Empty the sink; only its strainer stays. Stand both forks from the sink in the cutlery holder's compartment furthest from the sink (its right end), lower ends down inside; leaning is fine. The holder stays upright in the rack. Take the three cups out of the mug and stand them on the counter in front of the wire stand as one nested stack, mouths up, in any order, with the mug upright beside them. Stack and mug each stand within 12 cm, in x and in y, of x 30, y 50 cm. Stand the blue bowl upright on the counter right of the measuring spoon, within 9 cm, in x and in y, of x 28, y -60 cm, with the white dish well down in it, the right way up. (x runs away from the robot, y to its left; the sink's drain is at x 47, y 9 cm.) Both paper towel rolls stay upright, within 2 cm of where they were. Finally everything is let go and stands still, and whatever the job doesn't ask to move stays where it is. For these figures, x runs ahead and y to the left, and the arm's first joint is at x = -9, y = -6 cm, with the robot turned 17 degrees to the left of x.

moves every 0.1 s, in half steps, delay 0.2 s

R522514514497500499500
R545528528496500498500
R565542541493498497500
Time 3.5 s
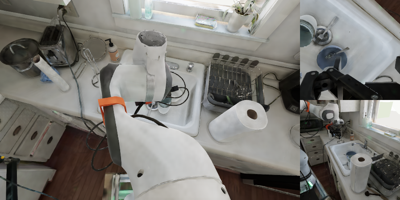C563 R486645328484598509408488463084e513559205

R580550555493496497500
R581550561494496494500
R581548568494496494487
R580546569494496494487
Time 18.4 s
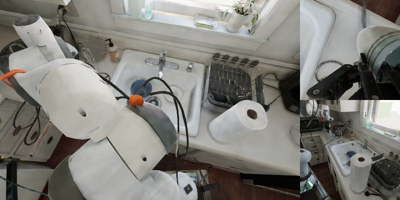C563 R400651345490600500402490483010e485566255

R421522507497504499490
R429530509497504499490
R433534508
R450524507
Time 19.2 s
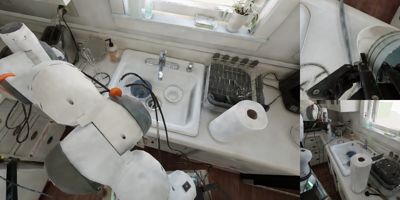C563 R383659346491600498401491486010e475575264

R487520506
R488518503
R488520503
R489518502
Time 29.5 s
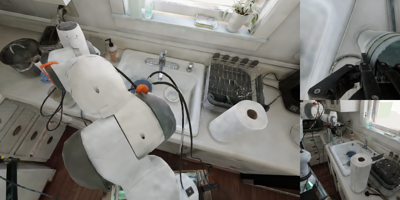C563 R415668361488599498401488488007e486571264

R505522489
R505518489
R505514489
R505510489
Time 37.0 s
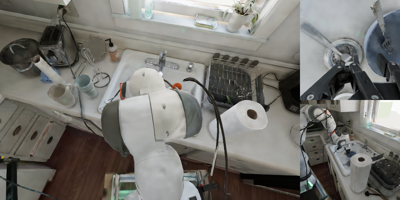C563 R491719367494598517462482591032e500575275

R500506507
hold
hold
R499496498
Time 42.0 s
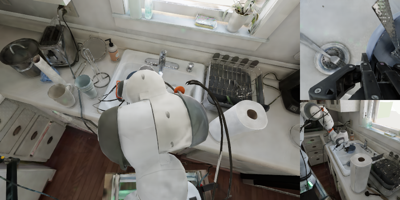C563 R486706368489596525464473589005e501569267

R516370405497498499496
R527358400
R522388414
R527382410
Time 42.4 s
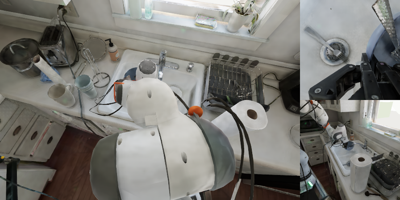C563 R487689362488596526459472587005e504561250

R540382409
R554370404497506499496
R574362405497510499496
R561398419497510499496
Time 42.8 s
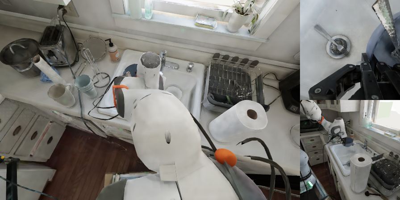C563 R490672354488596526458471586005e508557233

R568402419497510499496
R578408419496512498496
R594402418494514499496
R610394420494516499496
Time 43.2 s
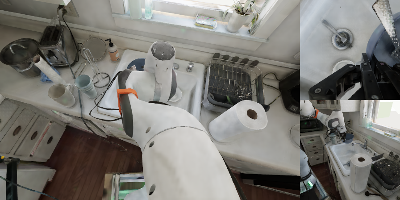C563 R498654347487595527460470587005e512557215

R618390421494518499496
R626392426493518497496
R631398430493518497496
R635408432493518497496
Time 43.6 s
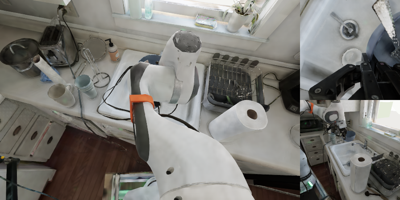C563 R513639339489596527467471590004e513559202

R639416434492518498496
R617436444492516498496
R592456454492512498496
R565472464492510498496
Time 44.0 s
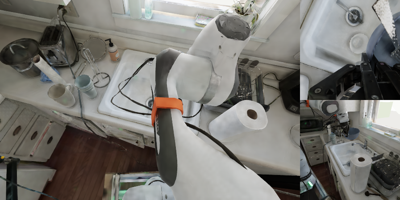C563 R531624332491596528475471592004e513562195

R548484468491508497496
R541488471491506497496
R537492473491506497496
R536492474492506498496
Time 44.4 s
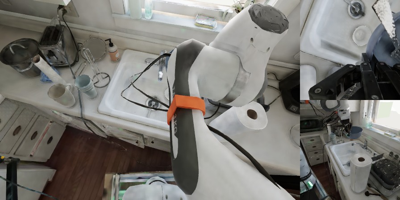C563 R540619329492596528479471593004e512562194

R536494474492506498496
R536494474492506498496
R536494474492506498496
R532496476492504498496
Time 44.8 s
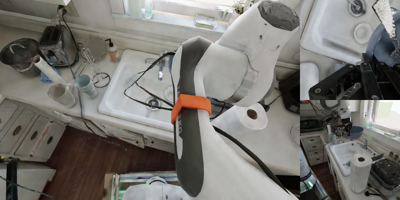C563 R543617328493596527480472594004e512562194

R526500478492504498496
R523502480492502498496
R518504481492502498496
R518504481492502498496
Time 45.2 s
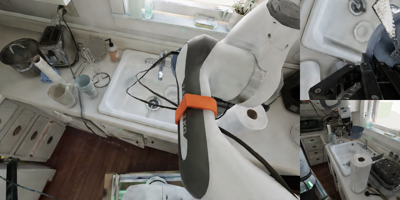C563 R545616327493596527481472594004e512562194

R518504481492502498496
R516502484493502497496
R509502492
hold
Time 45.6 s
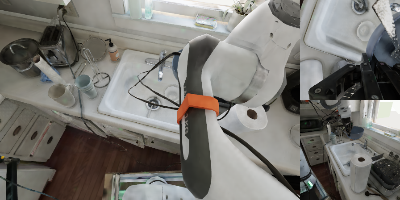C563 R546617325493597525481474595004e512562194

hold
hold
hold
R497498502
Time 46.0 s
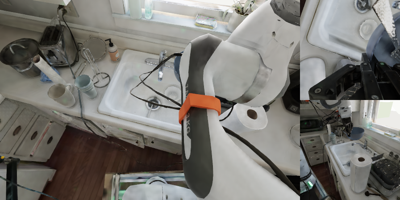C563 R548617324494597524481476595004e513562194

R497498502
R497498502
R496498501
hold
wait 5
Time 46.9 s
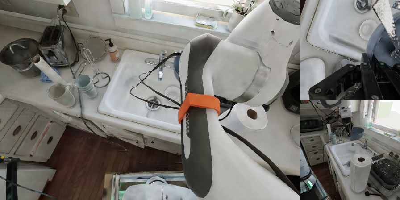C563 R547617325494597524481476595004e513562195

R526494492501506502496
R552488485499512503496
R579484474499516503496
R597482469499520503496
